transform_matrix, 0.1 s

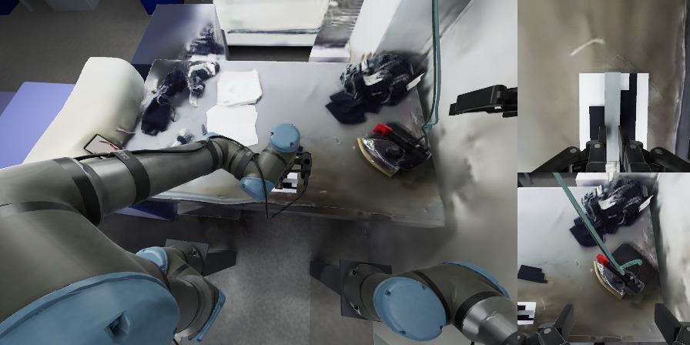R 373 -370 415, 46 0 -89, 0 -100 0, 88. L 344 -7 28, 0 0 -100, -100 1 0, 16. Camera 85 -6 752, 36 11 -93, 11 -99 -7
right matrix: 0.887 0.000 0.461 0.373 0.001 -1.000 -0.003 -0.370 0.461 0.004 -0.887 0.415; gripper: 0.088
left matrix: -0.005 -1.000 -0.003 0.344 -1.000 0.005 -0.002 -0.007 0.002 0.003 -1.000 0.028; gripper: 0.016

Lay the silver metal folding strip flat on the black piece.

right matrix: 0.926 0.110 0.362 0.378 0.120 -0.993 -0.004 -0.357 0.359 0.047 -0.932 0.393; gripper: 0.087
left matrix: -0.005 -1.000 -0.003 0.343 -1.000 0.005 -0.002 -0.007 0.002 0.003 -1.000 0.028; gripper: 0.031
